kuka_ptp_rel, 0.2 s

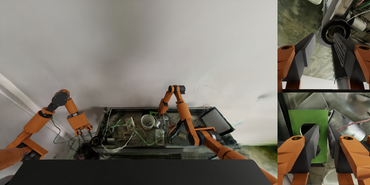R joints 143 -95 -93 -53 6 106 98, 529 -177 53, 0 12 -99, -100 0 1, 15. L joints -113 -63 124 -121 -63 122 -89, 309 342 147, -30 -15 -94, 46 -89 0, 33. Torso joints 120. Base. Camera 56 0 795, 73 0 -69, 0 -100 0

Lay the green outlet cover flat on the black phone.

R: PTP_REL {A1 1.83, A2 -2.02, A3 -0.42, A4 4.53, A5 -0.62, A6 -2.56, A7 1.17}
R: GRIP(9.6)
L: GRIP(34.3)
